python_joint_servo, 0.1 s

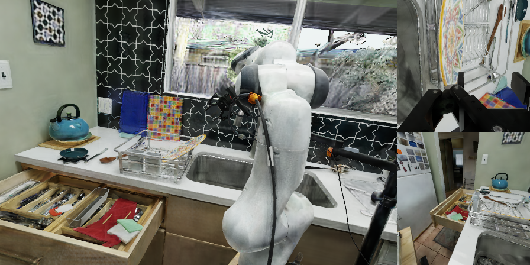R joints -23 3 -34 -98 47 99 -7, 483 -382 300, 59 35 -72, 62 38 69, 62. Camera -115 481 504, 58 -77 -27, -77 -63 11
arm.servo_j([-0.394, 0.053, -0.595, -1.705, 0.828, 1.724, -0.121])
arm.gripper.move(0.062)

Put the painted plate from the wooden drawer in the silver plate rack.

arm.servo_j([-0.401, 0.060, -0.590, -1.700, 0.829, 1.730, -0.122])
